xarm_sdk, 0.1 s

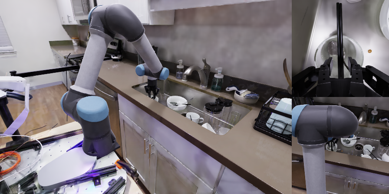R 541 249 -87, 0 0 -100, 33 -94 0, 33. Camera -141 -517 426, 56 70 -45, 78 -63 0
arm.set_servo_cartesian([540.6, 249.2, -87.1, 179.8, 0.2, 19.3])
arm.set_gripper_position(326)

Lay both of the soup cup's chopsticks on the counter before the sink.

arm.set_servo_cartesian([540.7, 249.3, -94.4, 179.8, 0.1, 19.3])
arm.set_gripper_position(0)
